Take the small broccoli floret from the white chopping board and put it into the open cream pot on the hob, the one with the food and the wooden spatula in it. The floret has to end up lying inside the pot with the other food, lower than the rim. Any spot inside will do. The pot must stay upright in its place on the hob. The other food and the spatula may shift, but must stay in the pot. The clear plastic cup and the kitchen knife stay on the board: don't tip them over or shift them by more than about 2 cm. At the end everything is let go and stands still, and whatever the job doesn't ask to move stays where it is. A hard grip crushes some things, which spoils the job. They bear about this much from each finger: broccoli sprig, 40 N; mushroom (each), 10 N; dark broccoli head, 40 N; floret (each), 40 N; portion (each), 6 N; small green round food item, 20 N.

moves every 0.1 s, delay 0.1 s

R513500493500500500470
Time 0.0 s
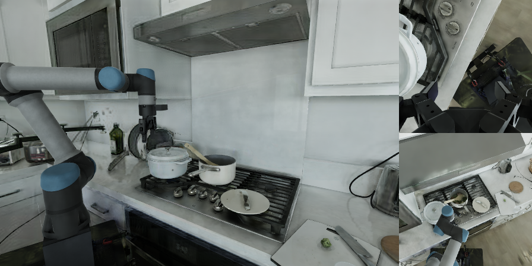C509 R444549459499600499487499401085

R525500485500500500470
R542501475500498499471
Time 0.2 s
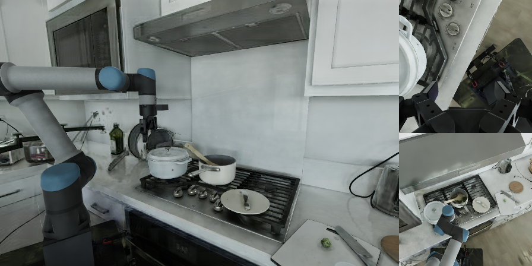C509 R446549458500600499487499401076

R550502470500497499487
R558504466501494498500
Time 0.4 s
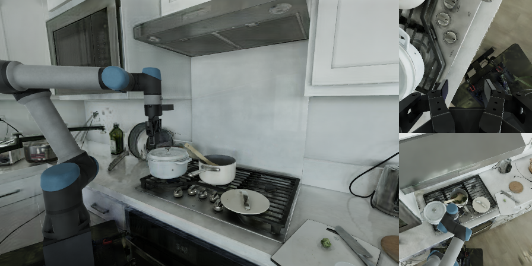C509 R454549453500600499488499401055

R560505465501493497500
R562507464501491496500
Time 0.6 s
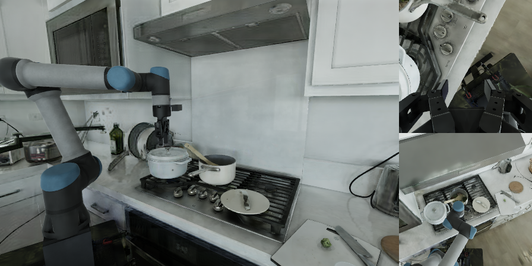C509 R465549447502600500492500400055

R562508464501491496500
R562509464502490497500
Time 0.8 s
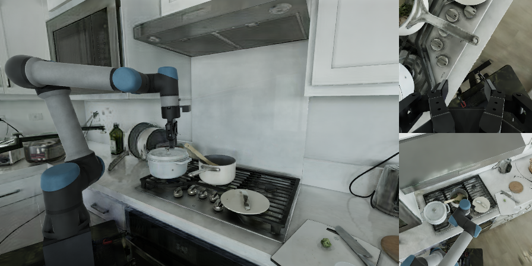C509 R476550440505600500498500400055

R561510465502489496500
R561511465502488496500
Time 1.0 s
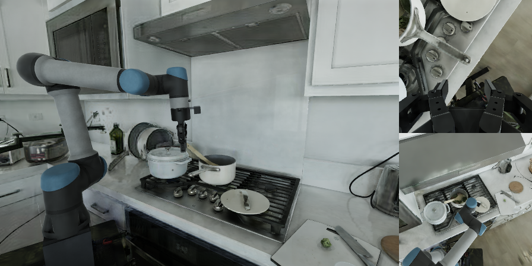C509 R488552434507600502504502400055

R561512466501488495500
R561513466502488495500
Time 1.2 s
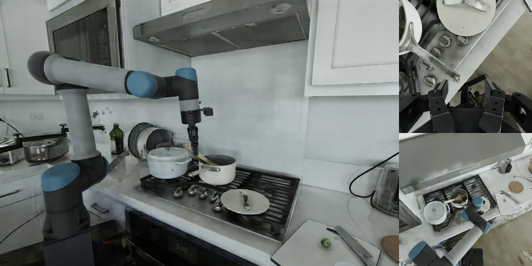C509 R499554428510599504512502401055

R561515466502488495500
R561516466502487495500
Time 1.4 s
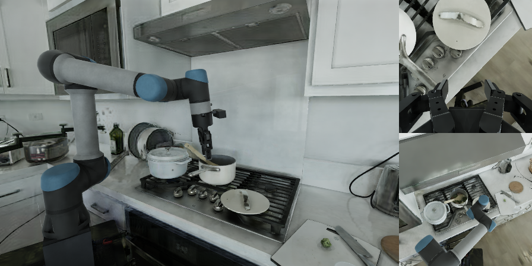C509 R511556421513599505520503402055

R561517466502487495500
R561519467502487495500
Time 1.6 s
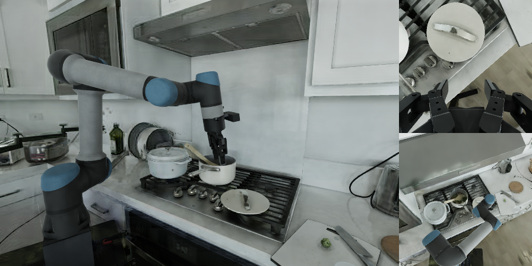C509 R522558415516598508528503404055

R561520467502488495500
R560522468502488495500
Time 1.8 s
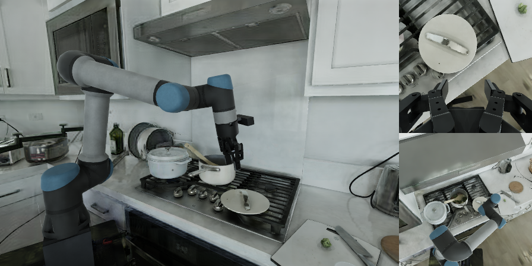C509 R533562409519598510536503407055

R560523468502488495500
R559526469502488496500
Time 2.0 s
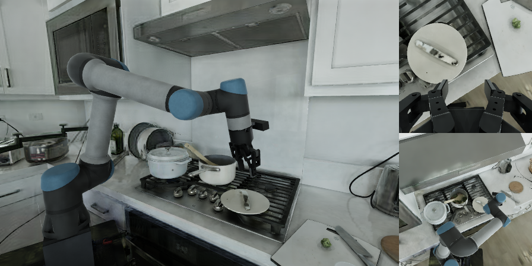C509 R545565404521597513543503410055

R559527469501489496500
R558530470501490496500
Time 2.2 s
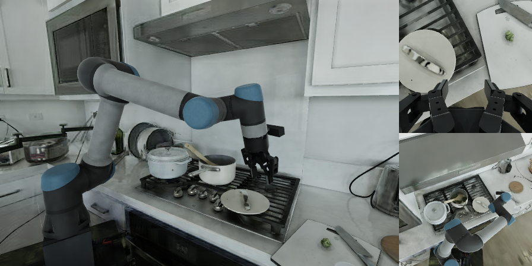C509 R556569398523596516550502414055

R558532471501491496500
R556535472502491497500
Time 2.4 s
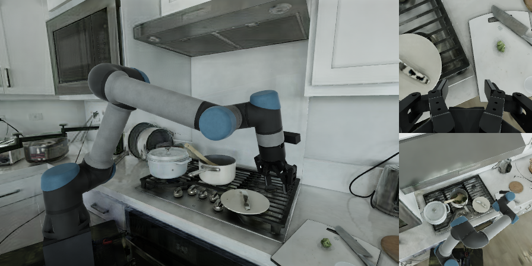C509 R567574393525595518556501417055

R555538473502492498500
R548539477501494498500
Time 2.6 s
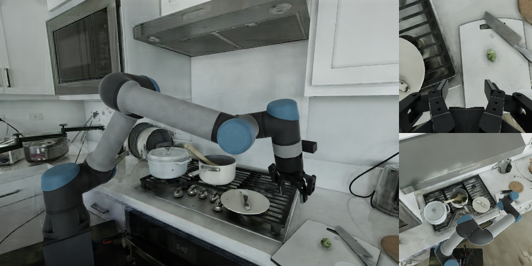C509 R577580388526595520560500420055

R543539481501496499500
R531534487
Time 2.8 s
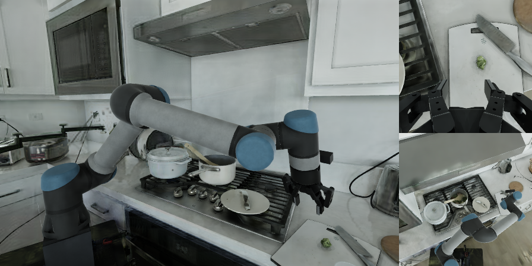C509 R587587384526594521563500423055

R524530491
R511518495
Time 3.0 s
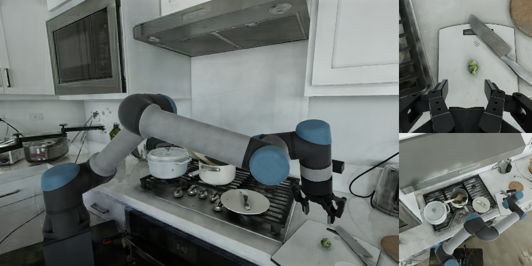C509 R592592381526594522564500423055

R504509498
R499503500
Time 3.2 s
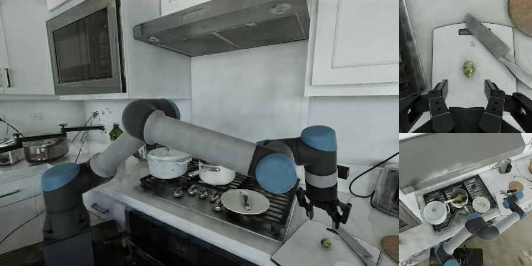C509 R595595381526594522564500423055

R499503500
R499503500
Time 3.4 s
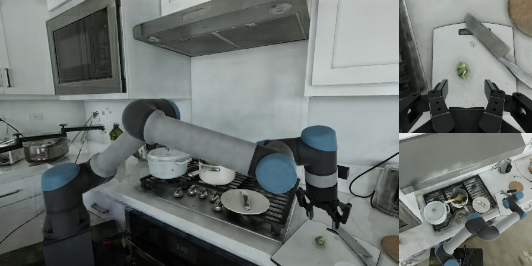C509 R595595381526594522564500423055

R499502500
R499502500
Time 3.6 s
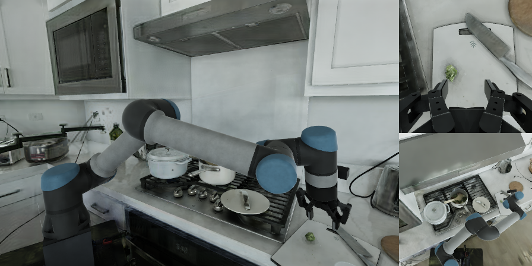C509 R595595381526594522564500423055

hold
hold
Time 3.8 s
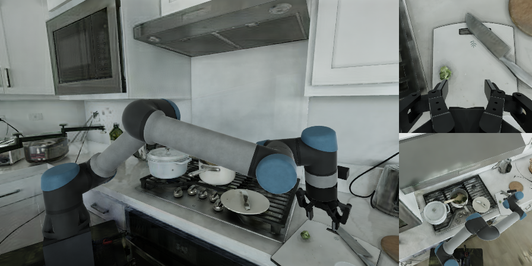C509 R595595381526594522564500423055

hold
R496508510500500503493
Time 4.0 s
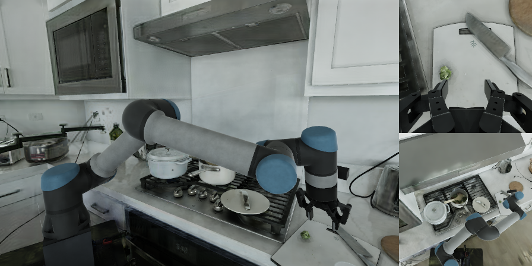C509 R594596381526594522564500423055

R492514520500500506493
R490523528501500510493
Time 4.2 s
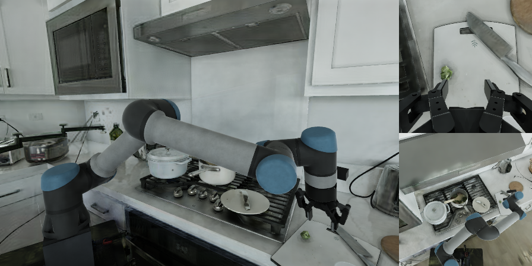C509 R594597382524594522564502423052

R490528529501500512500
R493533524501500511500
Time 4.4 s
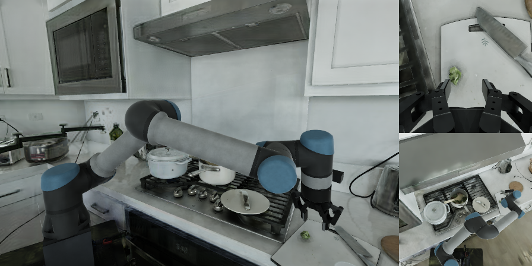C509 R592601387518596523564506423048

R496533519501500508500
R500529512500500503500
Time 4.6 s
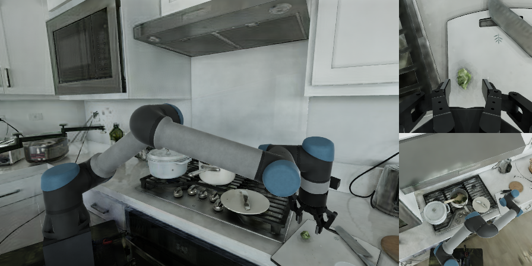C509 R590608391511597524563511423048

R501525509
R502518505
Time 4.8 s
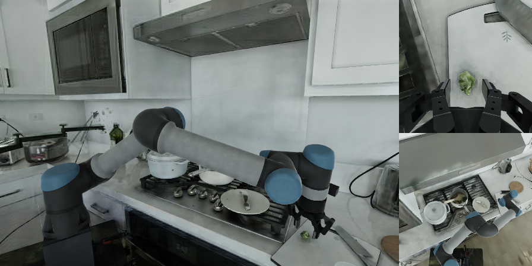C509 R590613393509597524563513423048

R501514504
R501507503
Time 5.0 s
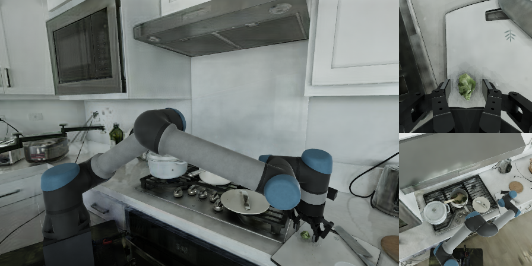C509 R590616394510597524563512423048

R500503503
R500502503
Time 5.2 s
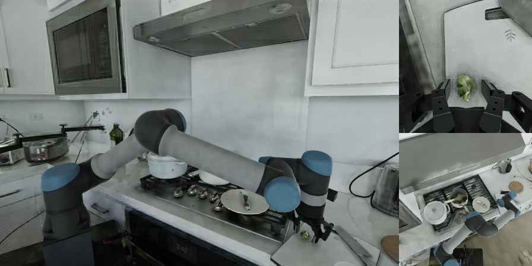C509 R591617394510597523563512423048

R500502503
R500501502
R500501502
R500501502
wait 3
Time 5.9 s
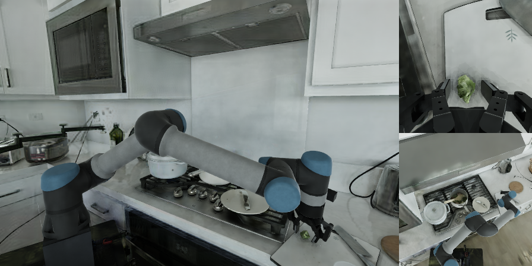C509 R591617394510597523563512423048

hold
R499497500500500500474
R499494499500500500474
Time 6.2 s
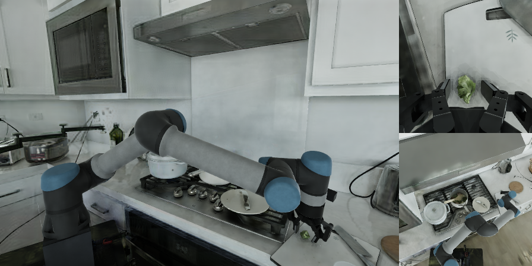C509 R591617394510597523563512423047

R499494499500500500475
R500495499500500500490
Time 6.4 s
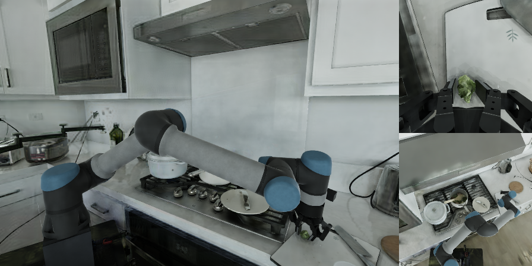C509 R590617394509597523563512423027

R500494499
R500493499
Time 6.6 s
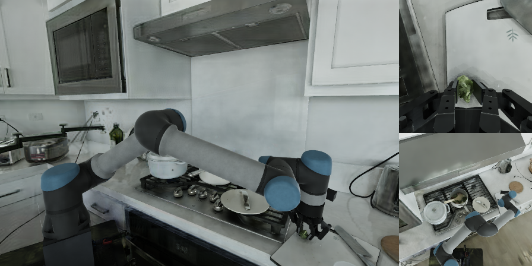C509 R590617394509597524563513423022

R500486499
R500479499
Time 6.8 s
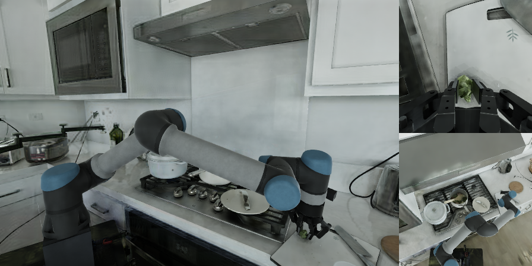C509 R590616394509597524563513423022

R500468501
R499462503
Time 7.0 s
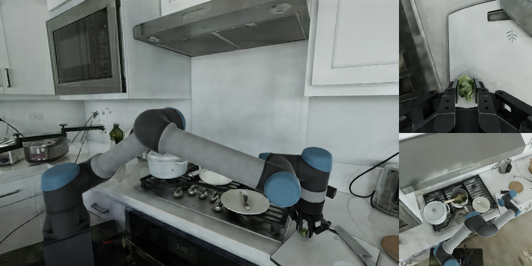C509 R590614395508597524563513423022

R497460506
R496461508
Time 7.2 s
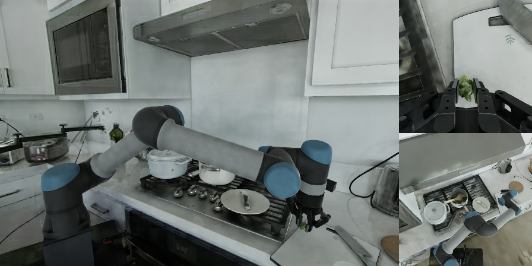C509 R589608396508597524563513423022

R498473505
R499485502
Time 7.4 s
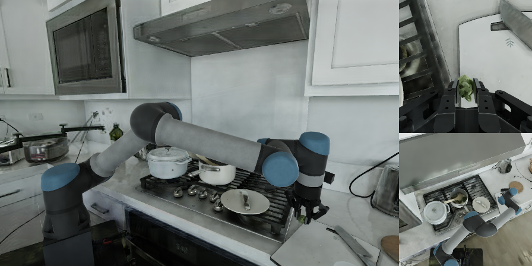C509 R588603397509597524563513423022

R500493499
R501493499
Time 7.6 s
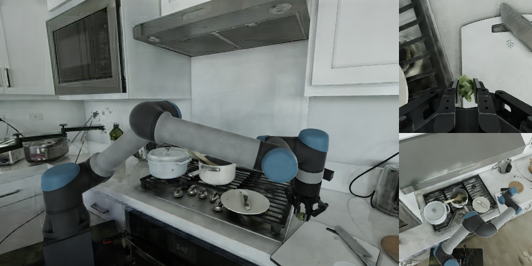C509 R588601398509597524563513423022

R501493499
R501493498
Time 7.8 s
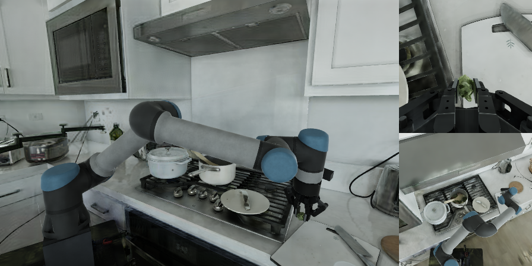C509 R588601398509597524563513423022

R500496499
R500497499
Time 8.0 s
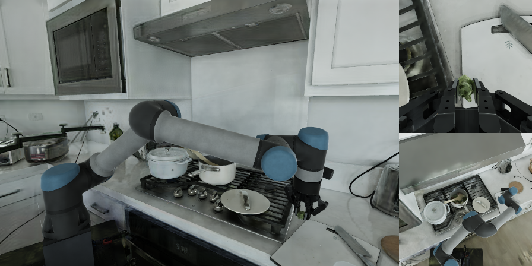C509 R588600398509597524563513423022

R500498499
hold
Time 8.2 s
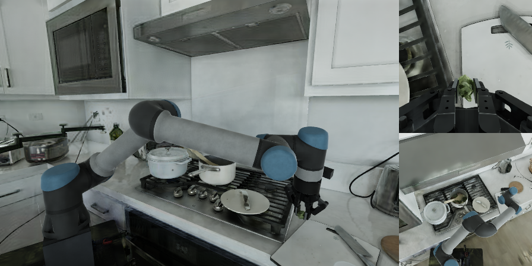C509 R588600397509597523563512423022

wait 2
R495483507
R489467515
R480453530499500501500
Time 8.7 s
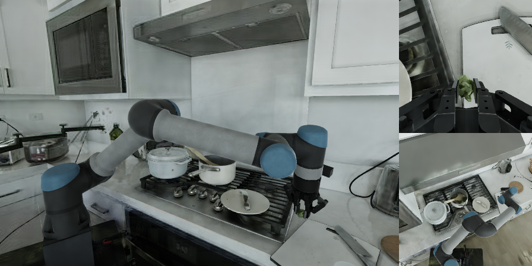C509 R587597399510597523563512423022

R474453539497500502500
R467456549496499502500
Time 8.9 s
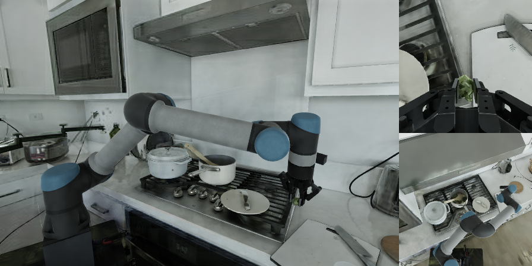C509 R584588404509597523563512423022

R464461552495499502500
R462467556495499502500
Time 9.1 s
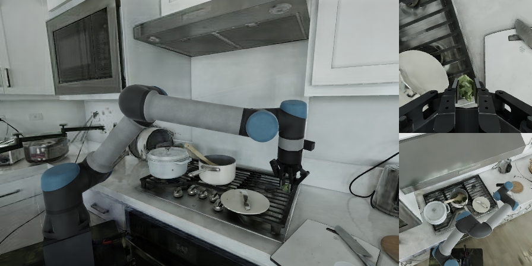C509 R578579413508598520563510423022

R461471557494500503500
R459477559494500503500
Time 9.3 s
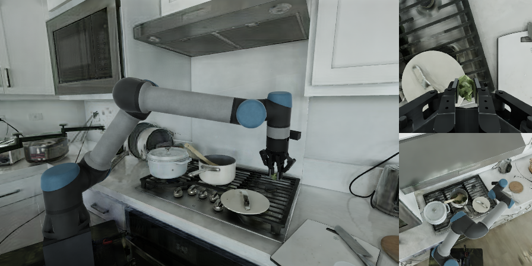C509 R571573423507598516563509423022

R458480559494500503500
R458486560494499502500
